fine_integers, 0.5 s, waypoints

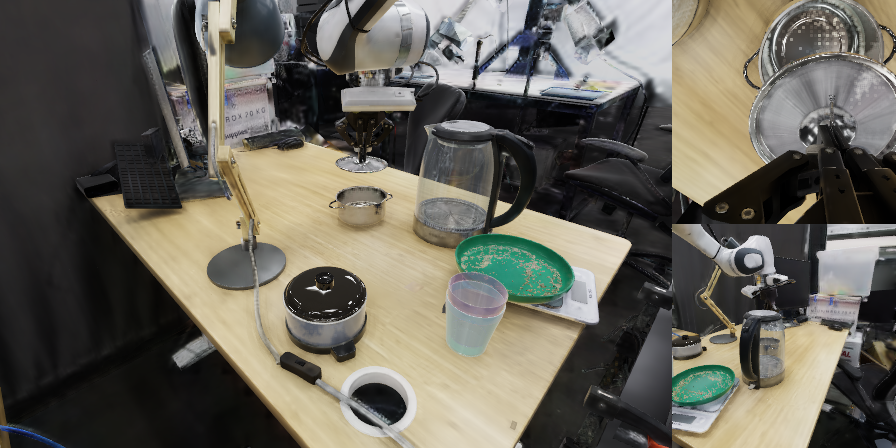R 759 -43 143, 17 -10 -98, 61 79 2, 4. Camera 209 526 406, 66 -58 -49, -67 -74 -2
75888,-4292,14290,9520,27905,-580,372

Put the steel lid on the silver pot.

76721,-2056,12205,10539,27299,-1215,0
